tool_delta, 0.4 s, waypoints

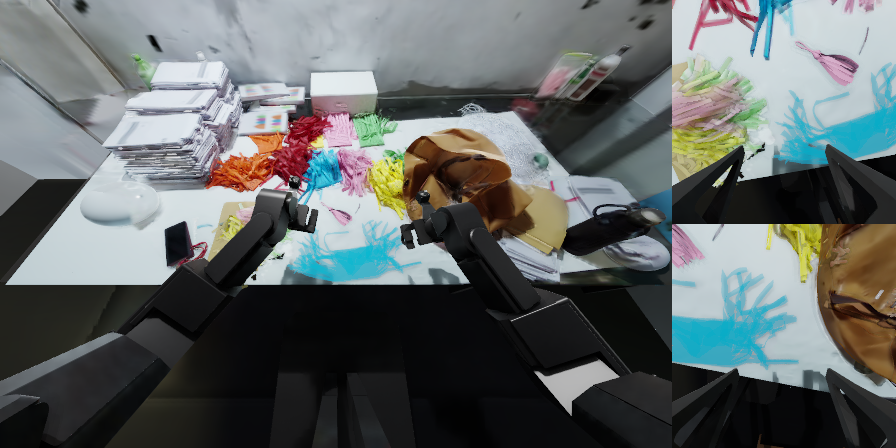R 249 510 242, -4 98 20, 97 -1 23, 99. L -122 497 283, 5 96 26, 98 0 -17, 99. Base. Camera 641, 0 87 49, 100 0 0

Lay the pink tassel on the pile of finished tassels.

R499500500500499501500 L500500500 B520499500
